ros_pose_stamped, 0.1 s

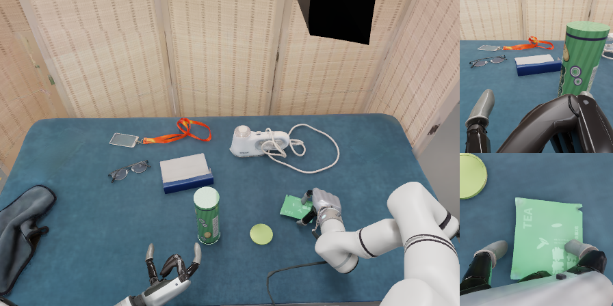R 456 -237 15, 12 41 -91, 94 -34 -3, 69, tips 13 83 134, 5 139 158, -7 76 90, -25 81 80, -43 81 72. L 294 131 148, 98 -1 -18, -1 -100 0, 94, tips 17 68 142, 28 150 151, 30 76 89, 42 82 72, 60 82 66. Camera -81 24 937, 65 -4 -76, -4 -100 2
right_pose: {position: {x: 0.4559, y: -0.2367, z: 0.0153}, orientation: {x: -0.803, y: -0.556, z: -0.168, w: 0.136}}
right_gripper: {position: 0.0692}
right_thumb: {thumb_x: 0.0126, thumb_y: 0.0825, thumb_z: 0.1344}
right_index: {index_x: 0.0048, index_y: 0.1387, index_z: 0.1575}
right_middle: {middle_x: -0.0068, middle_y: 0.0763, middle_z: 0.0895}
right_ring: {ring_x: -0.0252, ring_y: 0.0811, ring_z: 0.0803}
right_little: {little_x: -0.0427, little_y: 0.0812, little_z: 0.0719}
left_pose: {position: {x: 0.2942, y: 0.1308, z: 0.1478}, orientation: {x: 0.768, y: -0.004, z: 0.641, w: 0.006}}
left_gripper: {position: 0.0938}
left_thumb: {thumb_x: 0.0170, thumb_y: 0.0684, thumb_z: 0.1423}
left_index: {index_x: 0.0284, index_y: 0.1505, index_z: 0.1510}
left_middle: {middle_x: 0.0301, middle_y: 0.0761, middle_z: 0.0887}
left_ring: {ring_x: 0.0416, ring_y: 0.0820, ring_z: 0.0717}
left_little: {little_x: 0.0597, little_y: 0.0817, little_z: 0.0658}

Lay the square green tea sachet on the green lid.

right_pose: {position: {x: 0.4549, y: -0.2364, z: 0.0180}, orientation: {x: -0.803, y: -0.556, z: -0.168, w: 0.137}}
right_gripper: {position: 0.0978}
right_thumb: {thumb_x: 0.0130, thumb_y: 0.0741, thumb_z: 0.1403}
right_index: {index_x: 0.0064, index_y: 0.1511, index_z: 0.1567}
left_pose: {position: {x: 0.2944, y: 0.1310, z: 0.1479}, orientation: {x: 0.768, y: -0.004, z: 0.641, w: 0.006}}
left_gripper: {position: 0.0979}
left_thumb: {thumb_x: 0.0170, thumb_y: 0.0685, thumb_z: 0.1423}
